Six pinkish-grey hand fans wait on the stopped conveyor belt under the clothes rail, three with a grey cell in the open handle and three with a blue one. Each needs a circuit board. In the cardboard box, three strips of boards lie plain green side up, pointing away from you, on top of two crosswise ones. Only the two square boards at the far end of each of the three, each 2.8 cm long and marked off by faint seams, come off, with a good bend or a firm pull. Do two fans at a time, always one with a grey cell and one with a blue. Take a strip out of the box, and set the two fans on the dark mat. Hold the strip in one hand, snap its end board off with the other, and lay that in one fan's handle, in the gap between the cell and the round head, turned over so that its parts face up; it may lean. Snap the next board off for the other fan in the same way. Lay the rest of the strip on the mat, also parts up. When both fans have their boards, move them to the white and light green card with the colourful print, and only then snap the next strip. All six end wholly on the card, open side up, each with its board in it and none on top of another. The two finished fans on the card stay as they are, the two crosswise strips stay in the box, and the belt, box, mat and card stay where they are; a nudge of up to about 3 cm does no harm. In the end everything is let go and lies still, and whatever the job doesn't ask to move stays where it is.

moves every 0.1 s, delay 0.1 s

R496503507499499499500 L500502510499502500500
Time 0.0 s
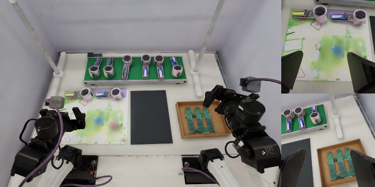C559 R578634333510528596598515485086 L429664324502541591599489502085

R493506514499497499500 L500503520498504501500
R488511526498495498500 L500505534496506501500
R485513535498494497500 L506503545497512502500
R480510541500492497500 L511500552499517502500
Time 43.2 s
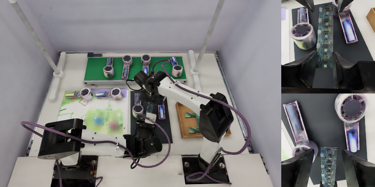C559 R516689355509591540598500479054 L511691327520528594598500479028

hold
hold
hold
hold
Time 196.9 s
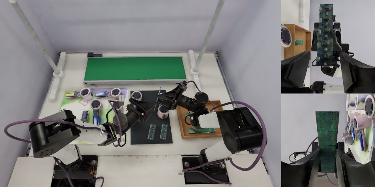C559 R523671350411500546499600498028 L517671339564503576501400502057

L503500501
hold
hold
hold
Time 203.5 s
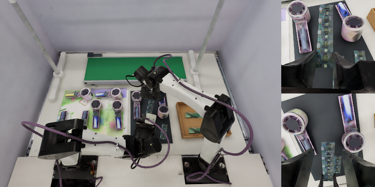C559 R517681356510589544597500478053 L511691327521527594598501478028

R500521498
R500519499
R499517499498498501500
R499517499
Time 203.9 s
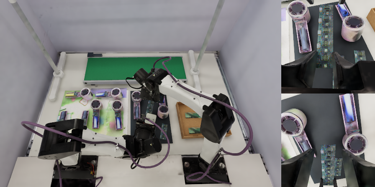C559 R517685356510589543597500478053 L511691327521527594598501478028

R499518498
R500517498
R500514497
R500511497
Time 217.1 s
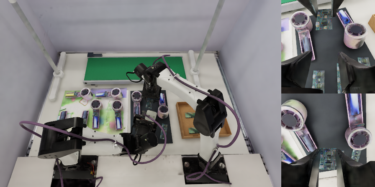C559 R515685355507596528597500478027 L511688332522521595597505476050

R499502500 L508484512503499494500
R499502500 L507486509502499494500
R499501500 L506487507501499495500
L506488506501499495500
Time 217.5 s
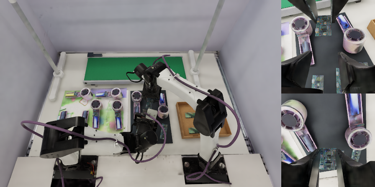C559 R515685355507596528597499478027 L512687334522519596597505476050

L505489506500499495500
R499502499 L505489506500499495500
L505489506500499495500
L505490504500500495500
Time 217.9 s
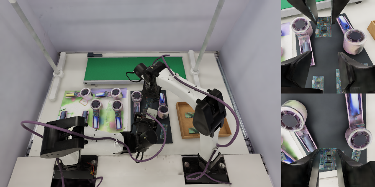C559 R515686355507596527597499478027 L512686335521519596597504477050

L505493502500500496500
L503496500
L503497500
L502498499
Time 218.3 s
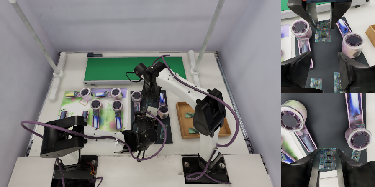C559 R515686355507596527597499478027 L513685335521518596598502478050

L502498499
L501499499
hold
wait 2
L500499502
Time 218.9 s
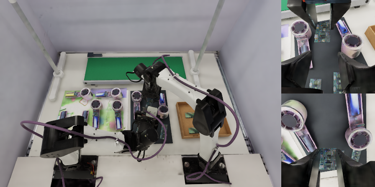C559 R515686355507596527597499478027 L513684335521518596598501478050

L500498505
L500497512
L499497517501500500500
L500496517
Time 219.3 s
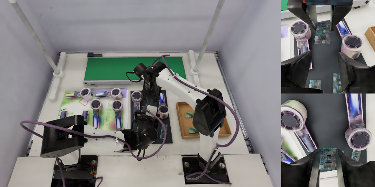C559 R515686355507596527597499478027 L512684338521518596598499479050

L502497514
L503499511501502502500
L504501510501502503500
L503502510501502503500
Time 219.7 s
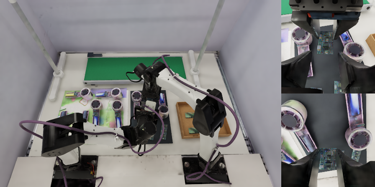C559 R515686355507596527597499478027 L512683342521517596598498479050

L503504508501501503500
L503506508501501504500
L504507508500501504500
L503507506500501504500
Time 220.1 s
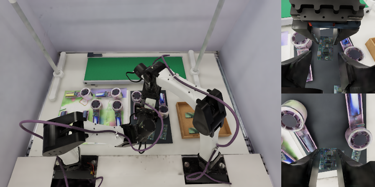C559 R515686355507596527597499478027 L513681344521516596598497479050

L502507504500501504500
L502508501500501505500
L502508501500501505500
L501509501500501505500
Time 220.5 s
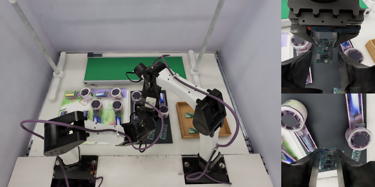C559 R515686355507596527597499478027 L513681345521516596598496479050

L501509501500501505500
L501508501500501504500
L500505501
hold
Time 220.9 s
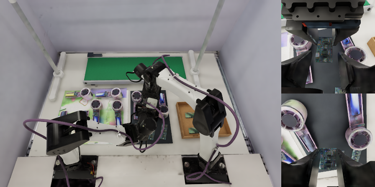C559 R515686355507596527597499478027 L514683345522517596598501478050

hold
hold
hold
hold
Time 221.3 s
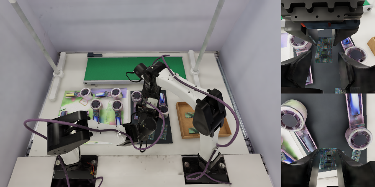C559 R515686355507596527597499478027 L514683345522516596598500478050

L499501499499500500460
L499501499499500500460
L499501499499500500460
L500501499499500500474
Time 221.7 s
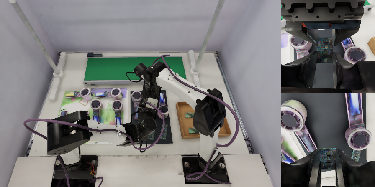C559 R515686355507596527597499478027 L514683345522516596598501478027

L500501499499500500474
L500501499499500500474
hold
hold
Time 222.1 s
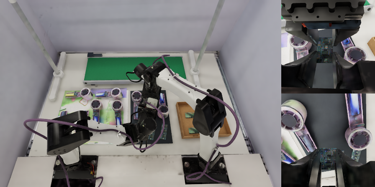C559 R515686355507596527597499478027 L514683345522516596598500478027

hold
hold
hold
hold
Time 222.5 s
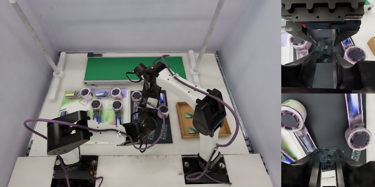C559 R515686355507596527597499478027 L514683345521517596598500478027

hold
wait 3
R500499501498500501490
R500499500496500501490
R499499500490500503490
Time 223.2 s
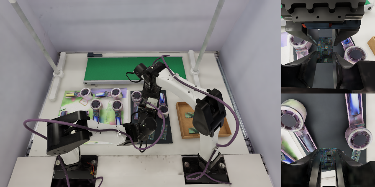C559 R515686355507596526597499478027 L514683345522517596598500478027

R499499500484499504490
R500498500479499505490
R499498500476498506490
R501497501478498505490
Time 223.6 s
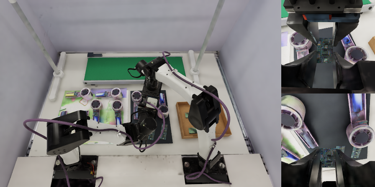C559 R515687355504599511597499476027 L513684346521518596598500479027

R503497502480498504490
R512498499489496503490 L501499498
R519499497497495502490 L501499498
R531494497507492500490 L501499498
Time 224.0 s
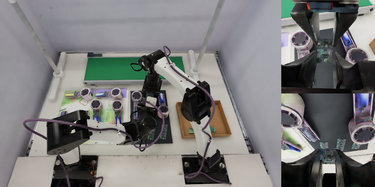C559 R515688356498600493597500476027 L513684346521518596598500479027

R540486498515490498490 L500498499
R544472512521487496490 L496496502502497500490
R547461527525486494490 L492496506502495499490
R545472537527485493490 L487500509501494500490
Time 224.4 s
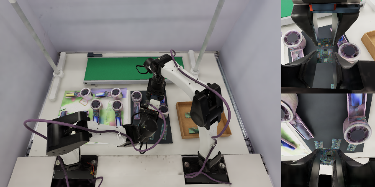C559 R519687353494600500598506482027 L517682343528517595596499472027

R544488540529487492490 L484508507500493502490
R531506527525488493490 L490510503499497503490
R514517520520488494490 L500507497
R503519518517490496490 L506505496499503500490
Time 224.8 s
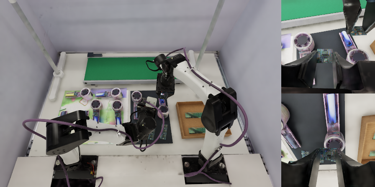C559 R532685360499598518600503491027 L512682346519516597598501481027

R499514519516491498490 L507504496499504499490
R498508517515493499490 L507503497499503499490
R498501515514494500490 L506503498499503499490
R498497514513495500490 L506502498499503499490
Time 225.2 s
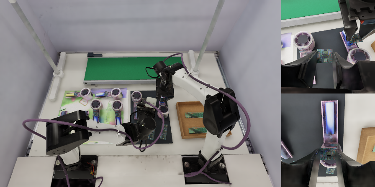C559 R532693361500597525600501497027 L512683346519516597598501481027

R499497512512495499490 L505502499
R500498510511495498490 L504501499
R501499509510496498490 L502501500
R501497509509496498490 L501499500
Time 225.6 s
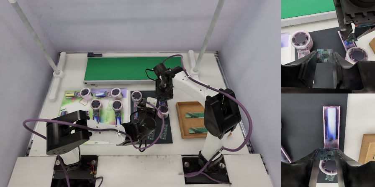C559 R532696362499595530600502499027 L513683346521517596598501479027

R501494509509497499490
R501491509508497499490
R501490507507497499490
R502489506507497498490
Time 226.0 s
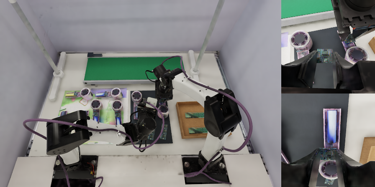C559 R531697363498595532600502500027 L513684346521517596598501478027

R502490506507497498490
R502490506506498498490
R501491505506498498490
R501494504504499499490
